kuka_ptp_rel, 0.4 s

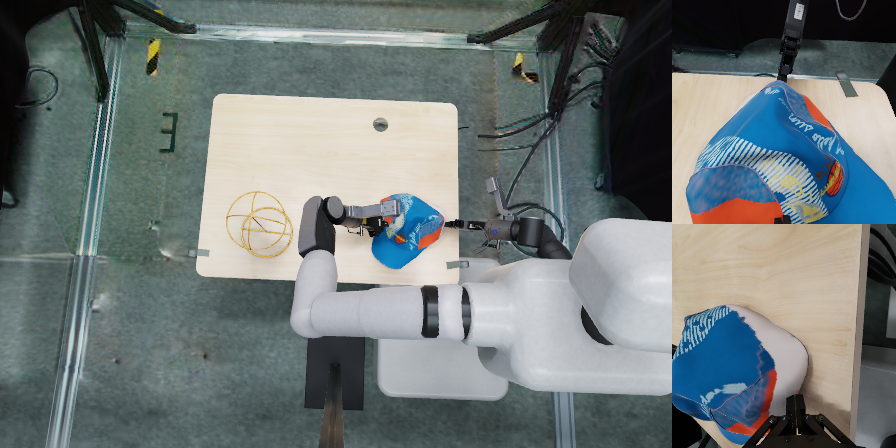R joints -11 7 -27 -85 57 47 -11, 266 67 27, 17 66 -73, -1 -74 -67, 0. L joints 4 49 29 -69 -2 -22 -57, 259 255 28, 4 -67 -74, -100 -7 1, 0. Camera -6 393 1330, 20 1 -98, 4 -100 0

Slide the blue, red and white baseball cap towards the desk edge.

R: PTP_REL {A1 2.34, A2 2.06, A3 -1.24, A4 1.00, A5 3.34, A6 -0.53, A7 -0.50}
L: PTP_REL {A1 1.52, A2 0.27, A3 -0.40, A4 0.03, A5 -0.91, A6 -1.70, A7 0.96}
